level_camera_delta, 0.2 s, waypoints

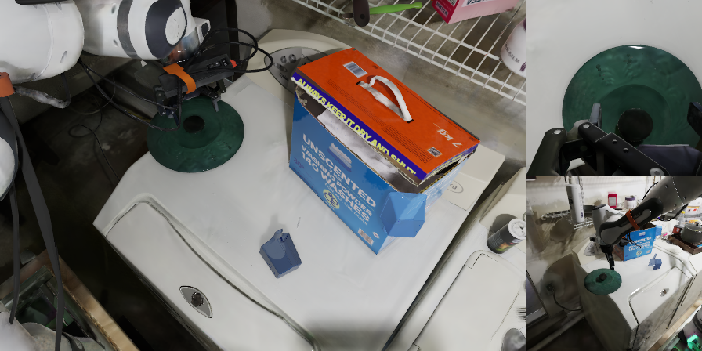R -147 687 587, 9 99 -13, -90 3 -43, 88. Camera 801, 0 85 53, 100 0 0

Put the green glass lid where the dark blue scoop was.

R486507531506498507500
